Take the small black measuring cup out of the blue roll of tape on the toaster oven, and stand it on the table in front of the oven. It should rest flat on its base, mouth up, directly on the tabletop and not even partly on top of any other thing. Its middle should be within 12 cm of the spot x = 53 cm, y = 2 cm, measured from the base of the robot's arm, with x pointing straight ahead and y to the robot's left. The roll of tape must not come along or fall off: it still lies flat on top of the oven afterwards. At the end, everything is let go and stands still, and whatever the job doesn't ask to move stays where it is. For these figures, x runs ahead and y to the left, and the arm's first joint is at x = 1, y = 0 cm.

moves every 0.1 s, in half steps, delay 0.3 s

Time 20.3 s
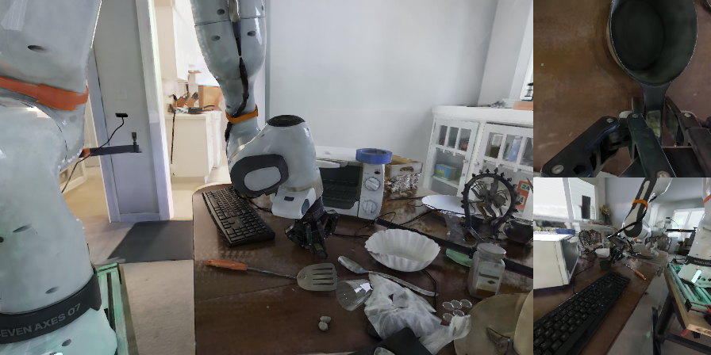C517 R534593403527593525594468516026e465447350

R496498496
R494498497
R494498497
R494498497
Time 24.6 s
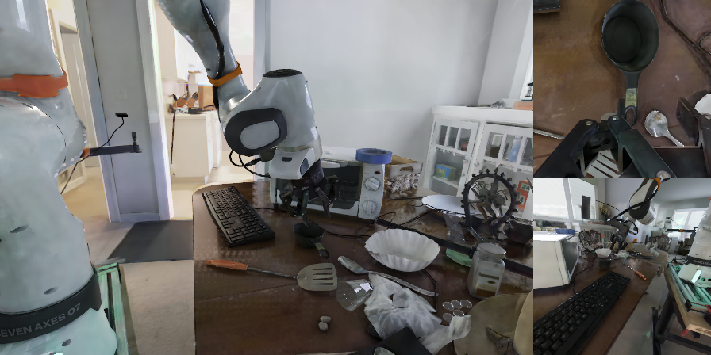C517 R531571400527593525593468517054e443436344

R501504499
hold
R503502503
R503502503
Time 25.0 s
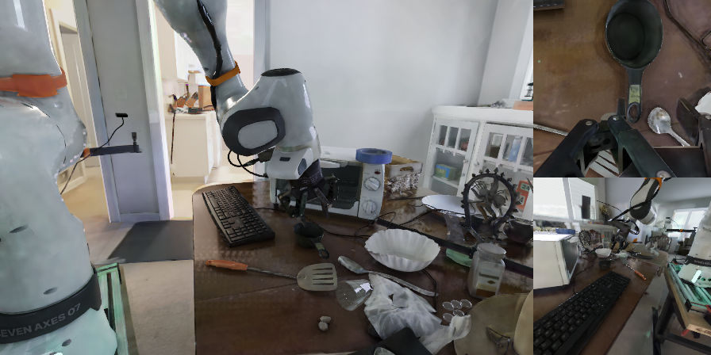C517 R530572399527593525594469516054e442436343

R504502502
R504502502
R506502500
R504502502
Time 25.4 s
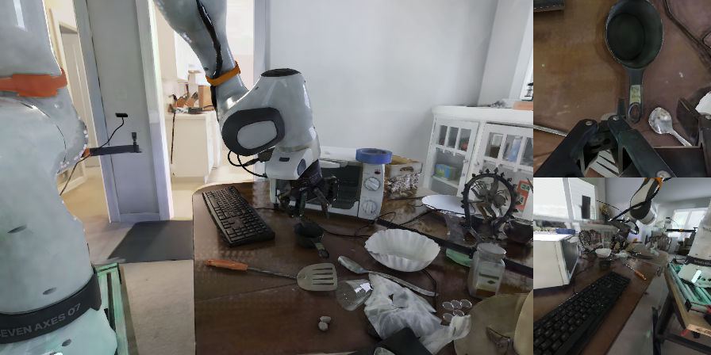C517 R530572400527593525594469516054e442436343

R504502502
R504500502
R504500502
R506498503
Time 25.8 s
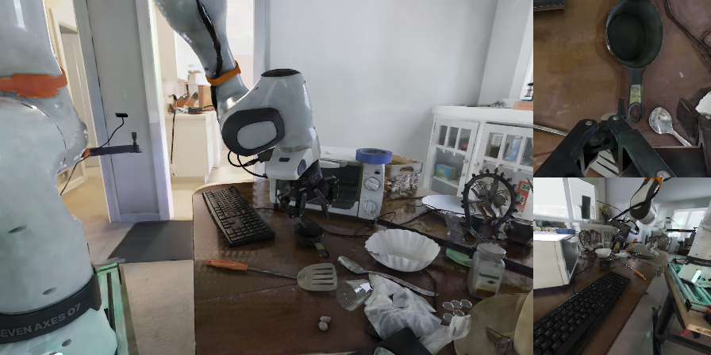C517 R530572399526593525594469516054e442436343

R506498503
R504500502
hold
hold
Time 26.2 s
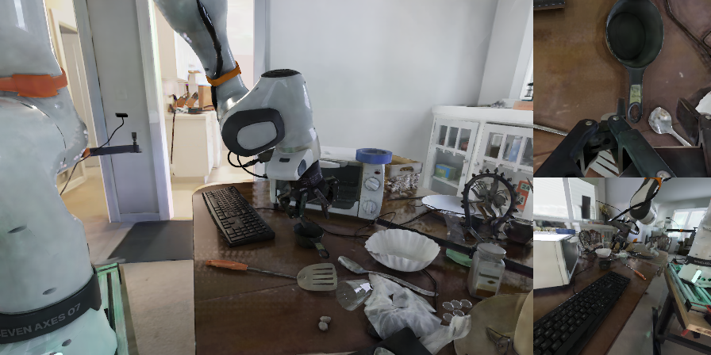C517 R530572400527593525594469516054e443436343

hold
hold
hold
hold
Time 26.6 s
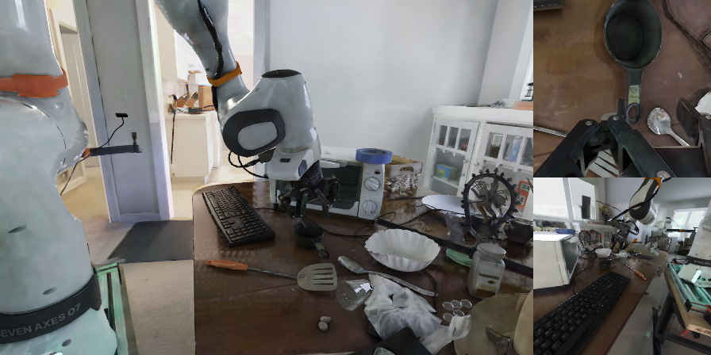C517 R530572400527593525593468516054e443436344

hold
hold
hold
hold
